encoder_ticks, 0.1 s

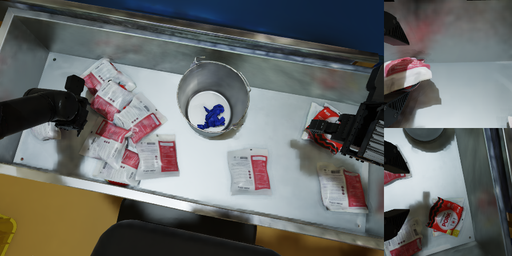R joints -54 -81 64 -129 -145 25 -73, 373 -298 330, 25 -6 -97, -19 -98 1, 60. L joints -55 48 -107 -61 110 33 69, 346 575 53, -1 82 -58, 0 -58 -82, 74. Camera 159 3 991, 24 5 -97, 19 -98 0
1430,1124,2777,575,401,2332,1222,60,1419,2596,827,1353,3298,2428,2831,74

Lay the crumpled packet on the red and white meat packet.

1430,1124,2777,576,401,2332,1222,60,1406,2618,827,1331,3296,2437,2838,62
